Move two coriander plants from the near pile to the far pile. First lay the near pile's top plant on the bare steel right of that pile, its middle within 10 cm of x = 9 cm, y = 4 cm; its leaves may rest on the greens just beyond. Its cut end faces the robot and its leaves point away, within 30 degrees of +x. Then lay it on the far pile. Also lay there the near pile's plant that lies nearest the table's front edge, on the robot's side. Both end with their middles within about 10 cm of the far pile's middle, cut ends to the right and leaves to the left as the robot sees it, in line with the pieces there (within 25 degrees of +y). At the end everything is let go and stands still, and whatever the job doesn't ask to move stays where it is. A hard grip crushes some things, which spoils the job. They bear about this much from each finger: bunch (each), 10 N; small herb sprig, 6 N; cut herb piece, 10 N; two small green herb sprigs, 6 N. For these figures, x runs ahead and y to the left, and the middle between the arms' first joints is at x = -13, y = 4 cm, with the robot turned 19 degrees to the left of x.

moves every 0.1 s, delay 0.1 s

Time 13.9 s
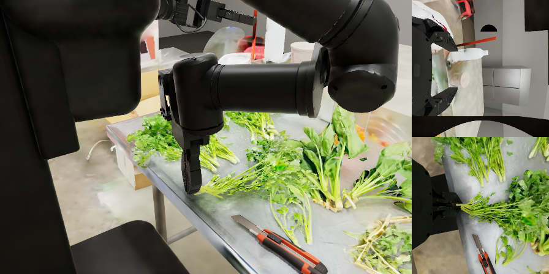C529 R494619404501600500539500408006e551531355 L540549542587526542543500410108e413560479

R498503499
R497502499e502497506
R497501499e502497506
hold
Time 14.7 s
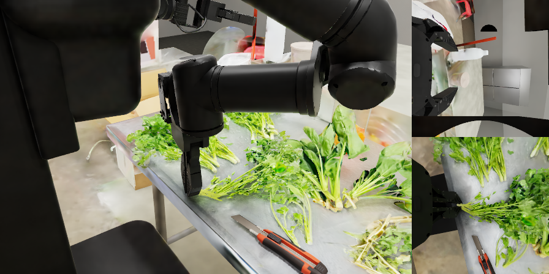C529 R493620404501600500539500408016e552530357 L540549542587526542543500410108e413560479

R498489499500500500507e505492510
R495481499e506490514
R494477498
R496485499
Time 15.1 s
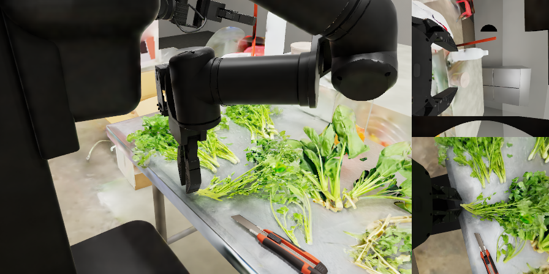C529 R492615403501600500539500408028e553529359 L540549542587526542543500410108e413560479

R499495500
hold
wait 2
R502503500
R503506500
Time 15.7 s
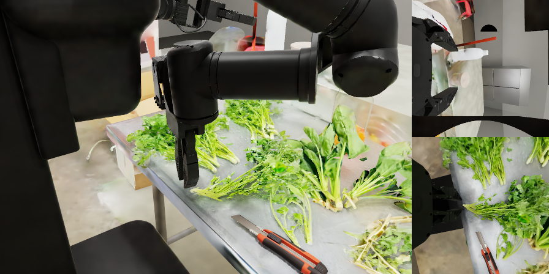C529 R491612403501600501539500408028e553528360 L540549542587526542543500410108e413560479

R503507501499501500500
R503507500e503494509
R503507502500501501500e504492511
R505507502
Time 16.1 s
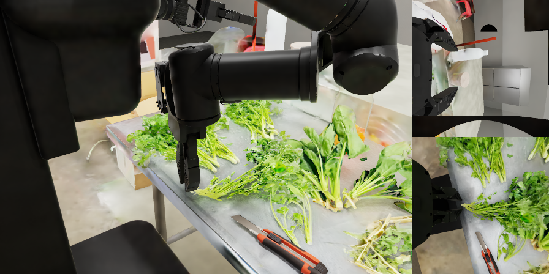C529 R492615403500600499538499408028e554527362 L540549542587526542543500410108e413560479

R505507502500501499500
R503505501
R501506500
R501507501e502496507
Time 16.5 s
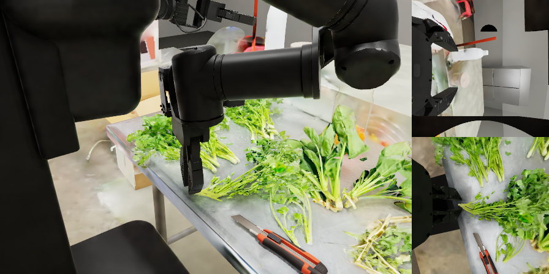C529 R493617404501600499537499407028e554526363 L540549542587526542543500410108e413560479

R501506500e502495508
R502504502501500500485
R501505501500500500485
R501505499500500500488
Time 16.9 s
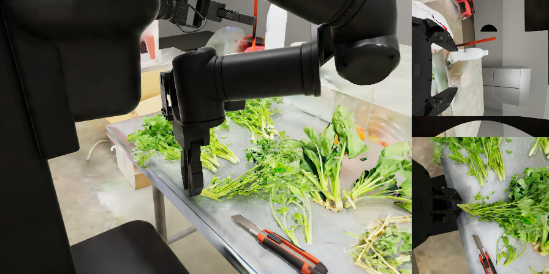C529 R494619404500600500537500407021e554525365 L540549542587526542543500410108e413560479

R500505500500500500495
R500503499e500498505
Re501497505
hold
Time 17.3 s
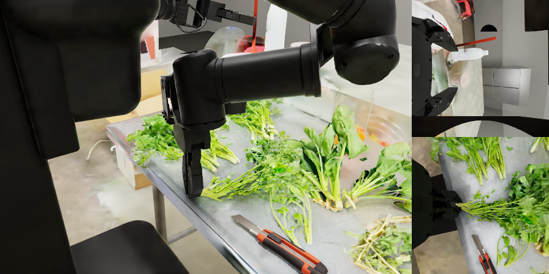C529 R494621404500600499537499407013e554525365 L540549542587526542543500410108e413560479

hold
hold
R499500501500500500493
R499500501500500500493
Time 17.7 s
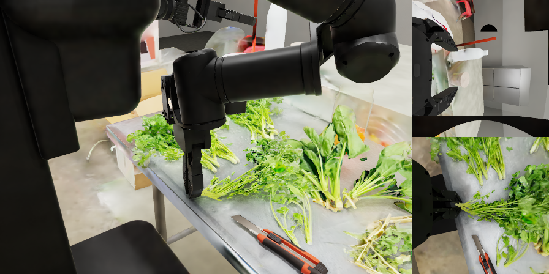C529 R494621404500600499537499407012e554525366 L540549542587526542543500410108e413560479

hold
hold
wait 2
R500494500500500500506
R500488500
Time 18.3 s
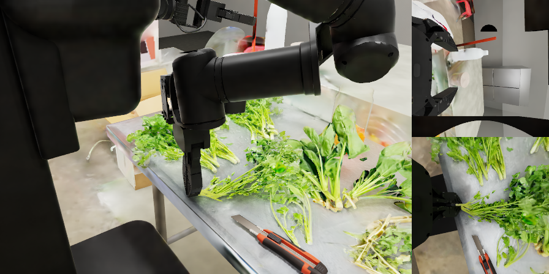C529 R494621404500600499537499407006e554525366 L540549542587526542543500410108e413560479

R501476501501500499500
R502467501502500498500
R500462501502500497500
R499461501502500496500e503480529
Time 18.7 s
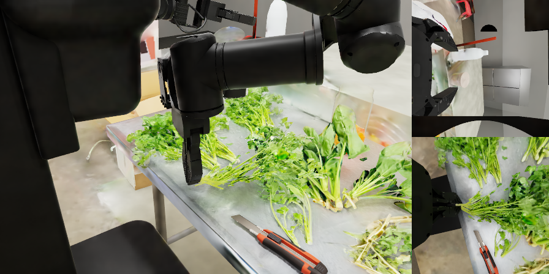C529 R494610404502600500536499407006e556521368 L540549542587526542543500410108e413560479

R499476501e502484523
R500492500
hold
hold
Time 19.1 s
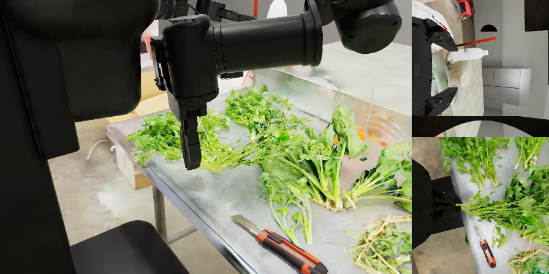C529 R494602404505600502536500407006e557517374 L540549542587526542543500410108e413560479

hold
R505498508501491500500
R511496516501483499500
R517493522502482498500
R518493523503482498500
